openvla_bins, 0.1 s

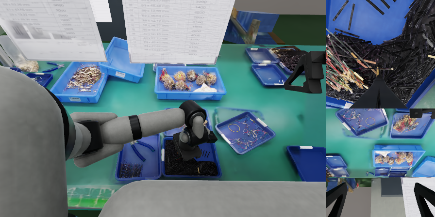R 299 -47 324, -4 17 98, -100 0 -4, 89. L 80 181 615, -2 67 74, 33 70 -63, 0. Base. Camera 615, 1 -68 -74

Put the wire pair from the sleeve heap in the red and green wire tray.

128 128 128 128 128 128 253 128 126 127 128 128 128 0 128 128 128
